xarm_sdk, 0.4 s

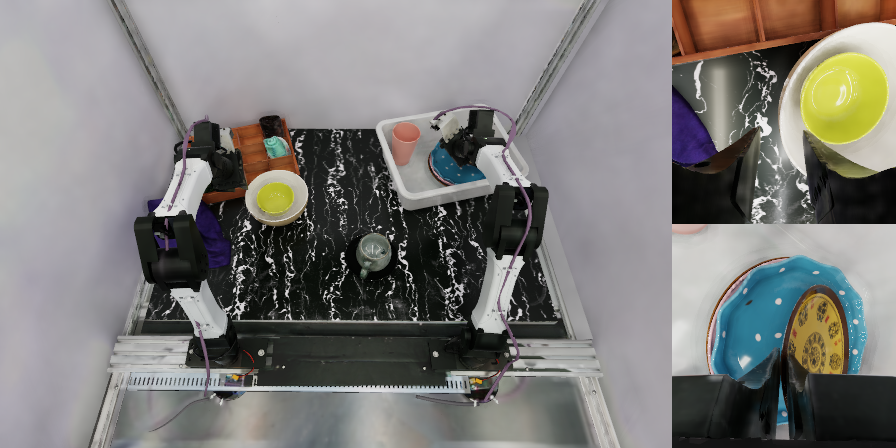R 572 -328 114, 69 16 -70, 58 -71 41, 4. L 430 308 142, 53 -10 -84, 11 -98 19, 32. Camera -186 23 975, 51 1 -86, 1 -100 -1
right.set_servo_cartesian([572.1, -328.4, 114.3, 149.7, -35.7, 58.0])
right.set_gripper_position(40)
left.set_servo_cartesian([429.7, 308.0, 141.9, 167.6, -30.5, 12.8])
left.set_gripper_position(319)

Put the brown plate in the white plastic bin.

right.set_servo_cartesian([573.8, -324.3, 94.0, 148.9, -36.6, 58.0])
right.set_gripper_position(194)
left.set_servo_cartesian([429.9, 307.8, 141.8, 167.6, -30.5, 12.8])
